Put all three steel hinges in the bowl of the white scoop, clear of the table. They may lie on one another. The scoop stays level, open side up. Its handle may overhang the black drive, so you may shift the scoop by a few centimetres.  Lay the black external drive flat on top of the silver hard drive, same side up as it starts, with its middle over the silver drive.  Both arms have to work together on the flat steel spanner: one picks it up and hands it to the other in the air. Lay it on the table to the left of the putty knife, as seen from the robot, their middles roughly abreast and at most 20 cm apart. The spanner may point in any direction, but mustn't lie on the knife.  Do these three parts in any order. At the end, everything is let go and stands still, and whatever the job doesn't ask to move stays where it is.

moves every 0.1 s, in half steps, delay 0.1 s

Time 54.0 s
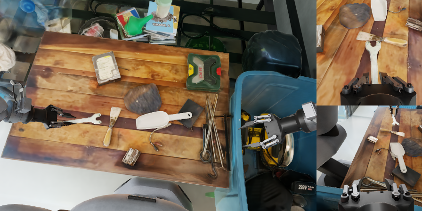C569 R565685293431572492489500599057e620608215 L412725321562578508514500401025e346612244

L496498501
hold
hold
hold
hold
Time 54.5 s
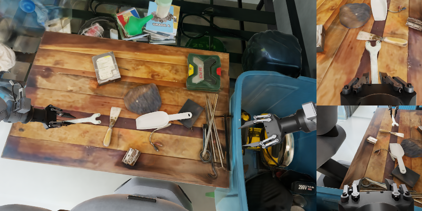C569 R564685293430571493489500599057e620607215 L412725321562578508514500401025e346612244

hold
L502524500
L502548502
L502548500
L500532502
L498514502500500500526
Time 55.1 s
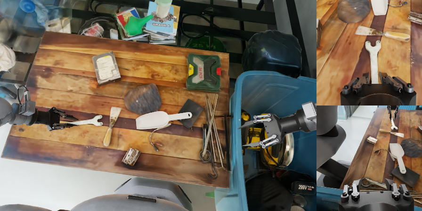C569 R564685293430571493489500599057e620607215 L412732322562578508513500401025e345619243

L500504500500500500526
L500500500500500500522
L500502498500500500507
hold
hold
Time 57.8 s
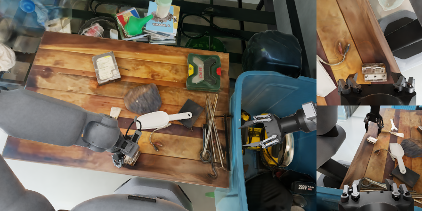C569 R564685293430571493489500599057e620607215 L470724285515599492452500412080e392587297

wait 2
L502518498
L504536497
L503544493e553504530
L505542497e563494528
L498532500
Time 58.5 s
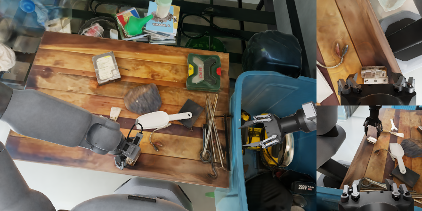C569 R564685293430571493489500599057e620607215 L472730284516598492453501412080e397588301

L498522500
L500510500500502502460e536486507
L500504500500502502460e542474504
L499502504500502502460
L499502504500500500460
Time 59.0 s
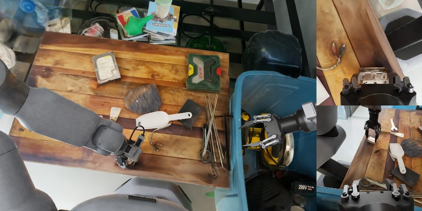C569 R564685293430571493489500599057e620607215 L472734283515599492452500412065e406586303

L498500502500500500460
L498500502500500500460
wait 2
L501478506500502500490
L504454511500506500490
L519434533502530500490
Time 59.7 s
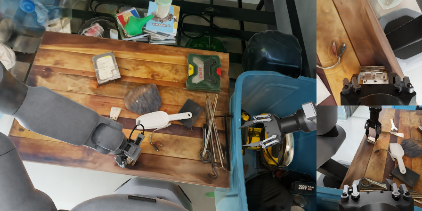C569 R564685293430571493489500599057e620607215 L471731284514599491451499413065e407583302

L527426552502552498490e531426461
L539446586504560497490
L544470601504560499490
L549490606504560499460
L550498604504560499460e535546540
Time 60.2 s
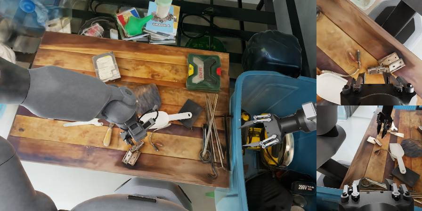C569 R564685293430571493489500599057e620607215 L479719299509598485415500447034e415573297

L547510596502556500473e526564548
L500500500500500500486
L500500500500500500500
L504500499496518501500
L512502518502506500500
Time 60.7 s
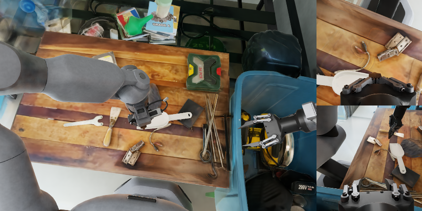C569 R564685293430571493489500599057e620607215 L483720310504599483404499471000e418579303

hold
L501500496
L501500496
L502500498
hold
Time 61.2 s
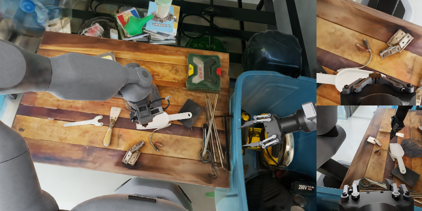C569 R564685293430571493489500599057e620607215 L483720312504599484404499472000e419580303

hold
L499500494498486498500
L498500490497472496500
L492504483497454496500
L489506478495440497500e440518496
L486506472496434499540e429524494
L490506470495432497540
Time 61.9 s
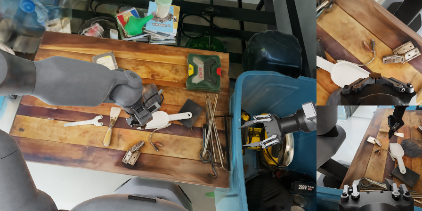C569 R564685293430571493489500599057e620607215 L482721309514598487427501432008e408583302

L491506467495432497534
L487506468498432498514
L489506466498434498500
L490506463496432499500
L491506465496432499500e470520494
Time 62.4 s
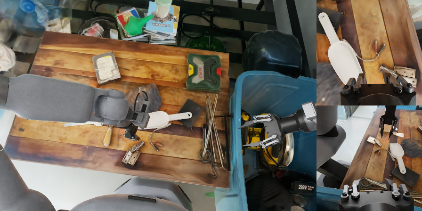C569 R564685293430571493489500599057e620607215 L479722304521598498484501401041e393590299

L491506467498434498500e487508497
L486506470498434502500
L485508468496432503500
L491506469496438503500e533484511
L490506471497444505500e550472514
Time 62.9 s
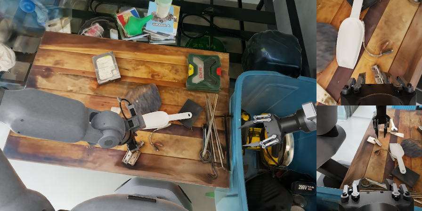C569 R564685293430571493489500599057e620607215 L477723299519598508542499409041e390594299

L488504484499462506500
L493504485497476505500
L498502492498488502500
L501500496
hold
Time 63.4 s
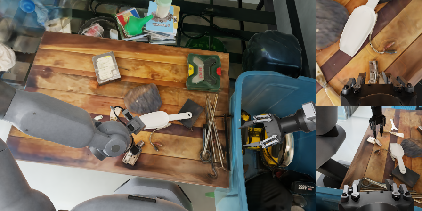C569 R564685293430571493489500599057e620607215 L475724296513598512564500423041e397591302

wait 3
L502520500498498500500
L504538501
L503546505500498500500
L503544504
L500532502
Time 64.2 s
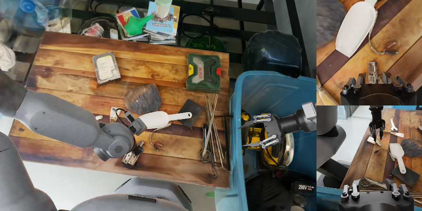C569 R564685293430571493489500599057e620607215 L476731296513598511565500424041e400595305

L501522504
L501512504500498500460
L498506502500498500460
L498502502500500500471
L498502500500500500476
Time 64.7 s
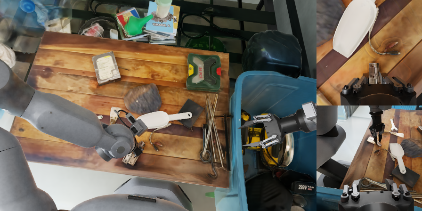C569 R564685293430571493489500599057e620607215 L477734296513598511566500425025e401599307

L498502500500500500476
L498502500500500500476
hold
hold
L498480502498502502490
L501460506498504502490
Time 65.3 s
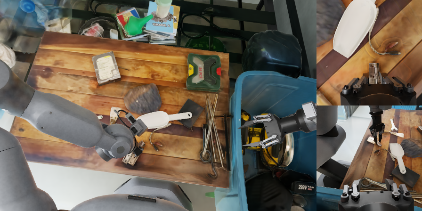C569 R564685293430571493489500599057e620607215 L476734296513599511565500424025e401598306

L518432529502522498490
L525418542502542498490
L539438580504548497490
L550466604504550497490e534464495
L548494604504546497490e557474510
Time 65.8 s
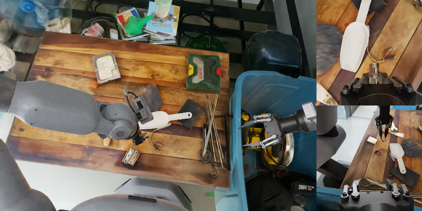C569 R564685293430571493489500599057e620607215 L482721305516599505538498408025e399589302

L539508598504542501490
L524522566502522502490
L517526541502506500490
L509516514e539484502
L503504504e532476495
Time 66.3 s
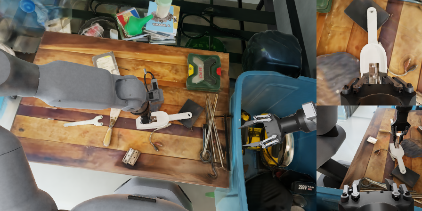C569 R564685293430571493489500599057e620607215 L490725322518598502514499401025e409588305

L497496505
hold
L504496499
L504496499
L504498499
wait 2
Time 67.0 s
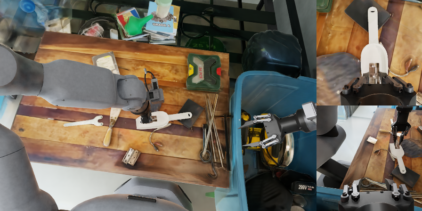C569 R564685293430571493489500599057e620607215 L489725322517599503514500401025e413586305

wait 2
L508512498
L516526499
L512536499e551498510
L504536501e552492505
L491528506
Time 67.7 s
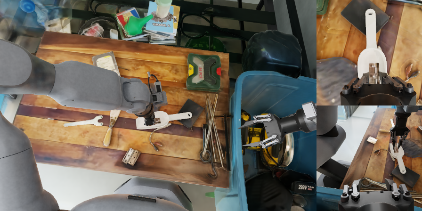C569 R564685293430571493489500599057e620607215 L493730321518598502514500401025e418587307

L493520506
L496512503500498500514
L498504502500498500512e518490498
L498502502500498502510e518488496
L495500505
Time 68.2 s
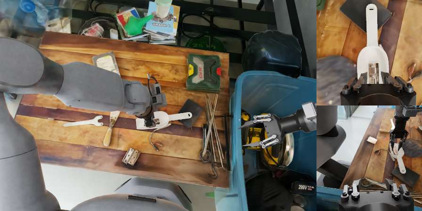C569 R564685293430571493489500599057e620607215 L492733321518598502515499401034e422586307

L497500505
hold
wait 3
L498478500
L498454500
L490426482503516495500
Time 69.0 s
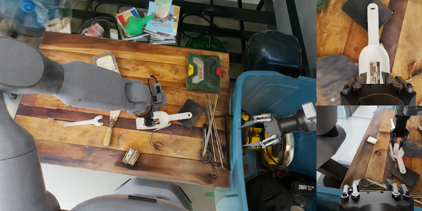C569 R564685293430571493489500599057e620607215 L491730322516599503515500401035e422584305

L477414466505532493500
L448442429502540498540e457430442
L427474405498542502540e467444448
L413500387495544507532
L416508391497544505514
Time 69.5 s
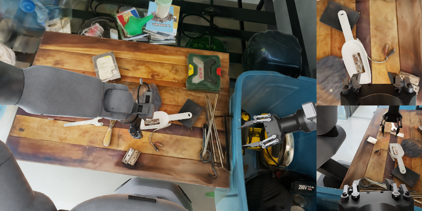C569 R564685293430571493489500599057e620607215 L481717308518598499483502401070e413570294

L426526401496540503505
L437538413496534501500
L456536438496524501500e482520512
L470528455496514501500e486520513
L487514478498506500500
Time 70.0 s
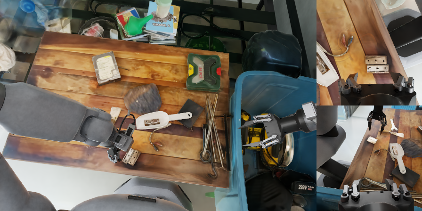C569 R564685293430571493489500599057e620607215 L465724289516599493454501411079e407569292

L494504489
hold
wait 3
L503518495
L507538494
L507544494
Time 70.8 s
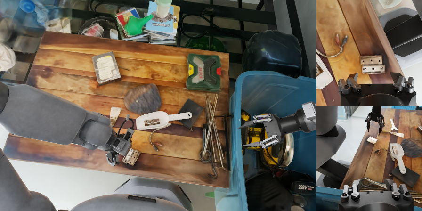C569 R564685293430571493489500599057e620607215 L465727286515598492453500412079e408572294

L507540494
L505530497
L504522499
L502510502500500500460e496516509
L500504502500500500460e493508504
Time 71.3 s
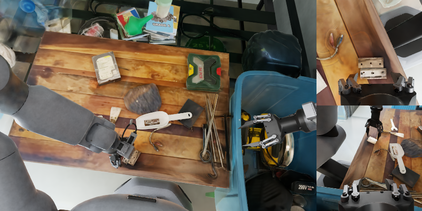C569 R564685293430571493489500599057e620607215 L466735285515598492452500412074e411579301

L502500502500500500460
L502500502500500500460
L500500502500500500460
L500502500500500500460
hold
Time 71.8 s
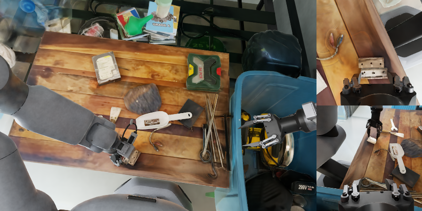C569 R564685293430571493489500599057e620607215 L466735285515598492452500412063e411579300

L503478505500504500490
L506454509500506500490
L521432532502528498490
L532422546502550498490
L547444580506560499490
L557468596504562499490e530510516
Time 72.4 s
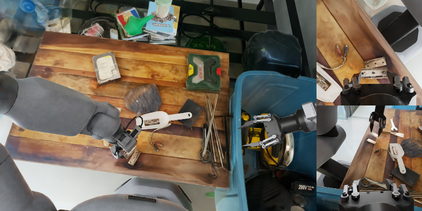C569 R564685293430571493489500599057e620607215 L470722290513598486431499428063e413570295

L562488601504560499490e527540539
L568496602504558497490
L564506593502556498490
L560512592502554498490e535566548
L543520567502530500490e507570543
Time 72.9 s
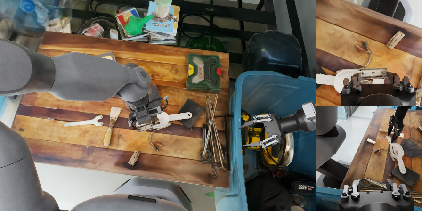C569 R564685293430571493489500599057e620607215 L485721315502598483402499482063e424578302

L536522544500506498490
L516514519
L506504509e495512505
Le490506502
hold
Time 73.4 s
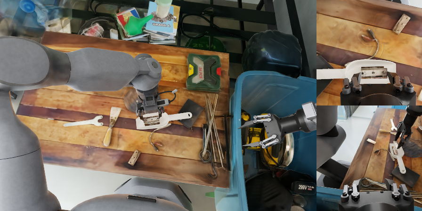C569 R564685293430571493489500599057e620607215 L489724320503598482401500485063e426587308

hold
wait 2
L500524500
L500548498
L499546494e486550519
L499532496e475546518
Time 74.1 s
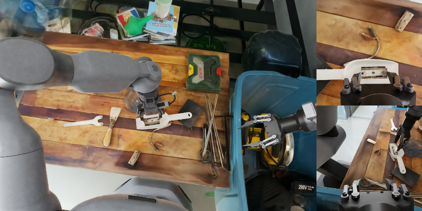C569 R564685293430571493489500599057e620607215 L489729320502599483401500485063e426590309

L505514497500498498517
L504504497500498498517
L502500498500500498515
L502500498500500500505e490508502
Le492508502
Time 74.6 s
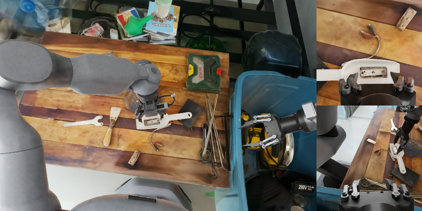C569 R564685293430571493489500599057e620607215 L489732321503599483401500484079e423596311

L501500496
hold
hold
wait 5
L500478500
L500454500
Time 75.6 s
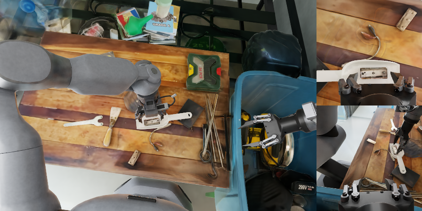C569 R564685293430571493489500599057e620607215 L489731320503598483401500484079e420596311

L495436487503478495500
L487432468505458493500e418464468
L467462431499448496500e406484469
L457496401494442499500
L447516386492440500500
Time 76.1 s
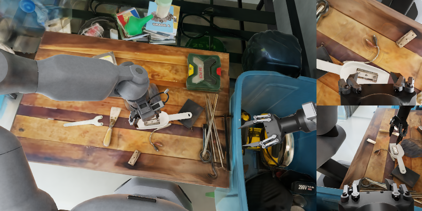C569 R564685293430571493489500599057e620607215 L485720312510599487412503453079e406590305

L448518388494440501500
L452516396496448503500
L457514403496454503500
L468512427498468500500
L479508447498480500500e490492490
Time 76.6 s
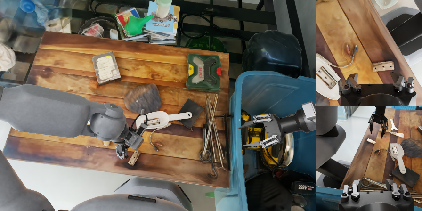C569 R564685293430571493489500599057e620607215 L473724290515599491446501416079e388595299

L490504473498490500500e507480496
L492502493
hold
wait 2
L504518499
L505536497
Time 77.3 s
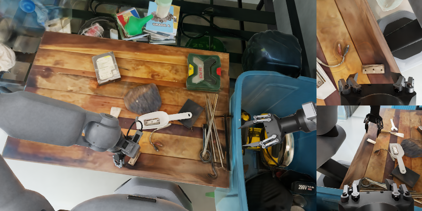C569 R564685293430571493489500599057e620607215 L471725285515598492451500413079e388594298

L503544493e545504527
L503542495e552494526
L498532500
L500522498
L500512500500498500460e539478508
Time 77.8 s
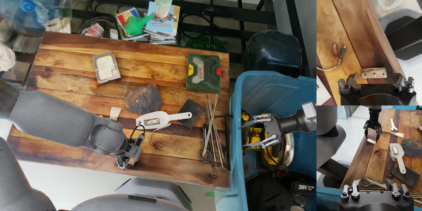C569 R564685293430571493489500599057e620607215 L472734284516598492451500413079e396595303

L500504500500498500460e546462505
L495500505500500502460
L496502503500500502460
L498502502500500502460
L500500502500500500460
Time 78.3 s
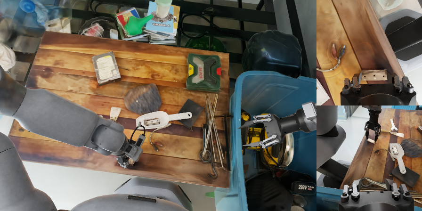C569 R564685293430571493489500599057e620607215 L473735283515598491451500413061e401592304

hold
hold
L501478506500502500490
L502454510500504500490
L516434529502528500490e528418466
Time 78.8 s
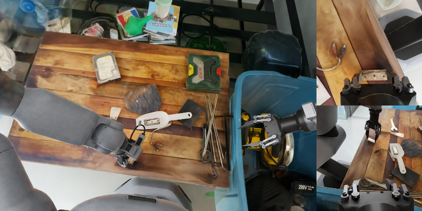C569 R564685293430571493489500599057e620607215 L472732284515598491451499413061e402589303

L524424544502550500490e543410462
L529444582504558499490
L541466598504560497490
L545486605504560499490
L547496605504560499490
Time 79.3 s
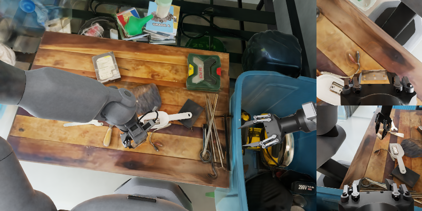C569 R564685293430571493489500599057e620607215 L479720298510598484416500446061e411577299

L545504599502556500490e539548539
L544508593502552500490e529560541
L539512567500528498490
L528516547502508498490
L513510524
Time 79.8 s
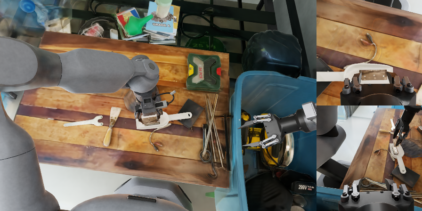C569 R564685293430571493489500599057e620607215 L488721319503598483401500484061e422585307

L505502505e493516508
Le489512504
hold
hold
hold
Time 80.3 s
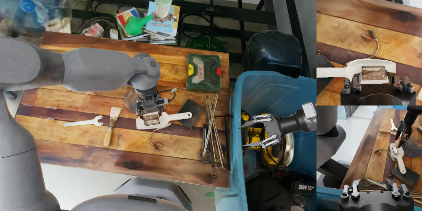C569 R564685293430571493489500599057e620607215 L489722320503599483401501484061e421589308

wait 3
L501524496
L500548492
L500548492
L500532498e487544515
L501514504500500500517e480536510
L504504499498498498517
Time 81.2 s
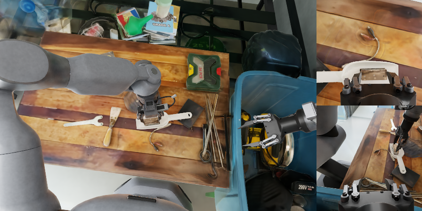C569 R564685293430571493489500599057e620607215 L489730319503599483401500485061e422594311

L504500501500500500515
L500500500500500500505
hold
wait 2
L500476500
L500452500500496500500
